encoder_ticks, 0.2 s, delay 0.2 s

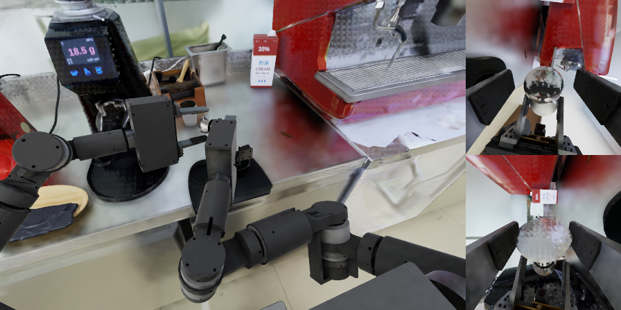R joints 146 -110 4 81 -36 -124 -10, 536 -164 145, 89 -45 -7, -7 2 -100, 58. L joints -136 -103 132 -73 -68 44 -59, 589 -109 143, 19 -97 -15, 19 -12 97, 70. Torso joints 411. Base. Head -20 44. Camera 143 -28 468, 68 -24 -69, -34 -94 0
3714,794,2095,2968,1641,642,1937,58,501,878,3554,1215,1270,2548,1374,70,411,0,0,2048,1823,2548

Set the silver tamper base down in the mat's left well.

3714,794,2096,2968,1640,642,1940,45,483,896,3602,1225,1231,2508,1367,29,411,0,0,2048,1823,2548
